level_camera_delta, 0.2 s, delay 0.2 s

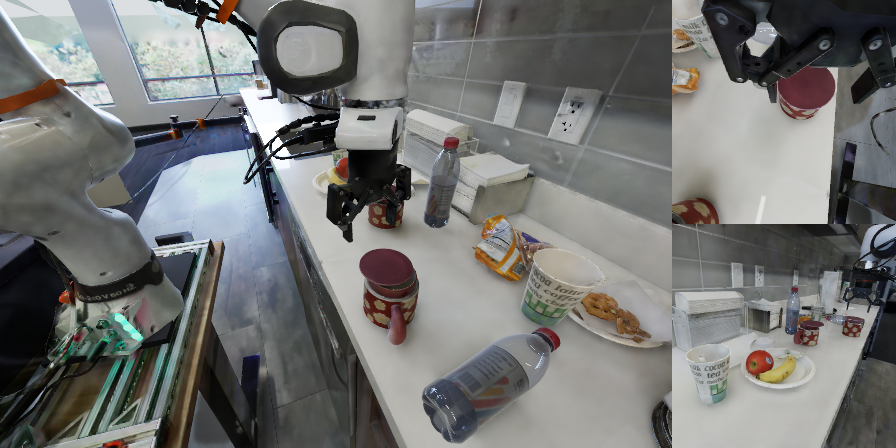R 48 272 379, 0 100 0, -86 0 -51, 88. Camera 412, -2 56 83, 100 4 0

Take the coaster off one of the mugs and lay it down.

R500550499500500500500
